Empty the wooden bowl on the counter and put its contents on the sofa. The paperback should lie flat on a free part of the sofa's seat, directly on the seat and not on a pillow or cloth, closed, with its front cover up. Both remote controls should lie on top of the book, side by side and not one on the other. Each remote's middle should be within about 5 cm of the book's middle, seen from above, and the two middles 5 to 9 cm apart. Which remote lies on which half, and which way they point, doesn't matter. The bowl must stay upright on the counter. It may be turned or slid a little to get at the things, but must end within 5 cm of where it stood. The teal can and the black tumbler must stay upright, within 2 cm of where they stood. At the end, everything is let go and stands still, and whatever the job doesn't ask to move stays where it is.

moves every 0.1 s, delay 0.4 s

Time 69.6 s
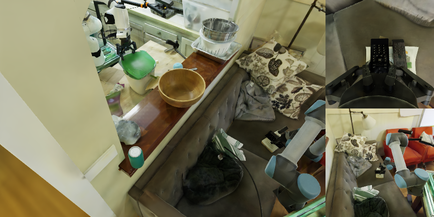C551 R743891474474592529584507553050

R500507501
R500505501
R500504501
R501502501500500500516
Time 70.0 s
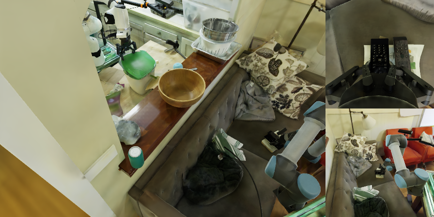C551 R743895474474592529584507553050

R501501501500500500516
R500500501500500500516
R500500501500500500512
hold
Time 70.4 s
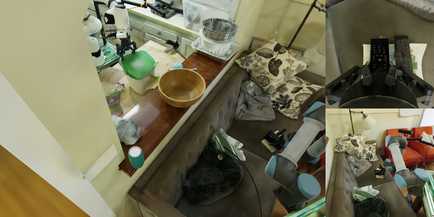C551 R743897474474592529584507553050

hold
hold
hold
hold
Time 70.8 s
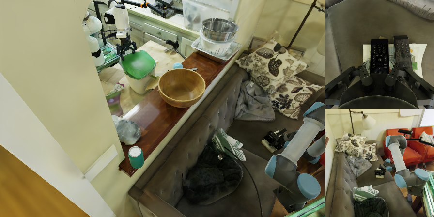C551 R743897474474592528584507553066

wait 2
R501494499
R501488499
R502483499
R502482499
R502488499
R502487499
R503486499
R503481499
R503481499
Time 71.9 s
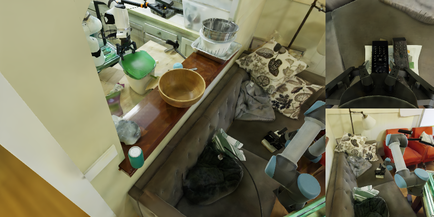C551 R743893473474592528584508553066

R503480500
R503485500
R504486498500500499519
R505486496500500499519
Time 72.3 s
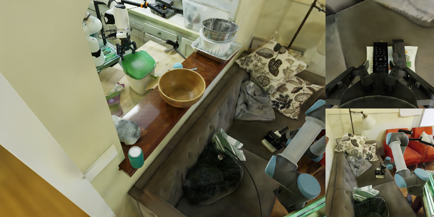C551 R743888473474592528584508553066

R507482495500500499518
R507482495501500500506
R507482495
R506482494
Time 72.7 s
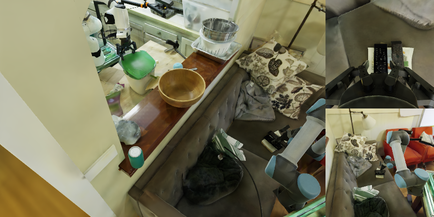C551 R744883473474592528584507553073

R506485496
R504491497
R503496499
R502498499
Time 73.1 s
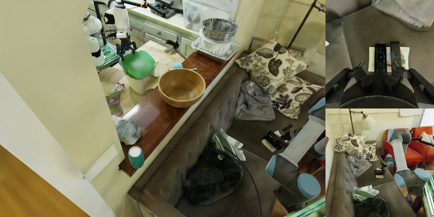C551 R745878471474592528584507554084

R502498500
R502498500
R501498500
hold
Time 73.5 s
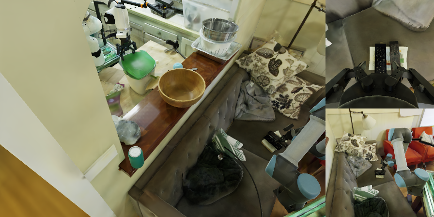C551 R746875470474592528584507554084

hold
hold
hold
hold
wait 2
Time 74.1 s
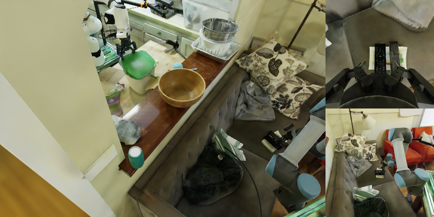C551 R747875470474592529584507554084

hold
hold
hold
hold
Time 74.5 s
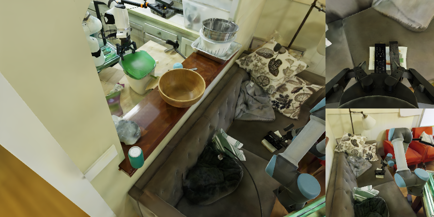C551 R747875470474592529584507554084

hold
hold
hold
hold
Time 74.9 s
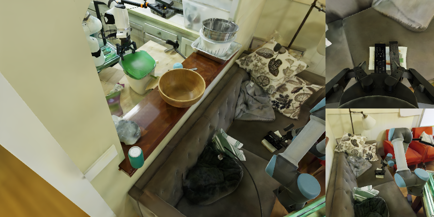C551 R747875470474592529584507554084

done
